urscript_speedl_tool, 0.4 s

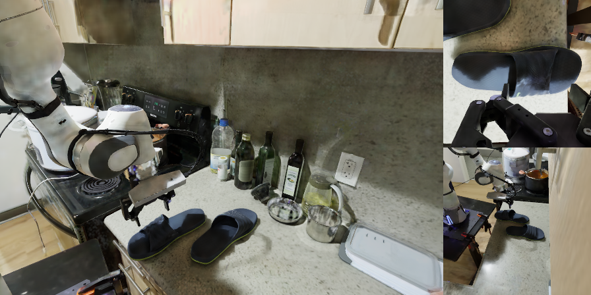R -191 468 518, 7 99 9, -77 11 -62, 87. Camera 574, 1 41 91, 100 -3 0

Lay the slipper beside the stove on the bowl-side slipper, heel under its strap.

speedl(in_tool([-0.010, 0.005, 0.073, -0.02, -0.01, 0.04]), a=5)
rq_move(0)
